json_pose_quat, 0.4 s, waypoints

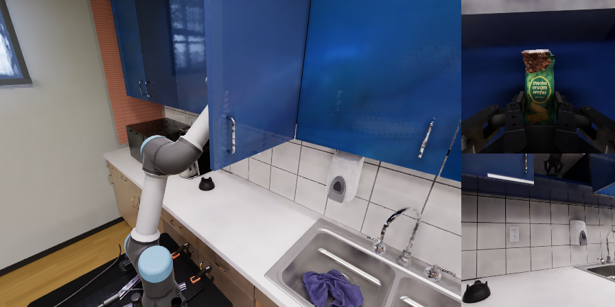R 668 90 690, 66 -6 -75, -9 -100 0, 36. Camera -235 -624 872, 65 65 -38, 71 -71 0
{"arm": {"position": [0.668, 0.090, 0.690], "rotation": [0.017, 0.934, -0.041, 0.355], "gripper": 0.036}}

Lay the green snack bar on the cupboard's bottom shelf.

{"arm": {"position": [0.673, 0.087, 0.690], "rotation": [0.016, 0.933, -0.042, 0.357], "gripper": 0.000}}
